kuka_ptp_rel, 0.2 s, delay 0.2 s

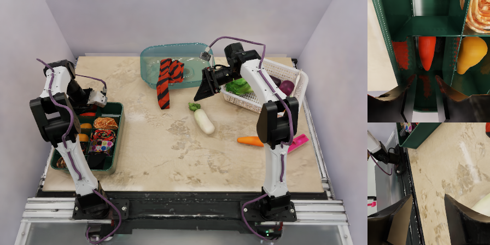R joints 15 126 117 -67 -66 -22, 379 -45 211, -15 91 -39, 64 -21 -74, 49. L joints 18 127 107 -72 8 109, 407 445 68, -1 -14 -99, -100 2 0, 28. Camera -154 6 977, 48 0 -88, 1 -100 0

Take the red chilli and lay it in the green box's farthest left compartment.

R: GRIP(50.4)
L: PTP_REL {A1 -1.10, A2 -3.35, A3 1.05, A4 -1.67, A5 -0.09, A6 -1.18}
L: GRIP(29.4)
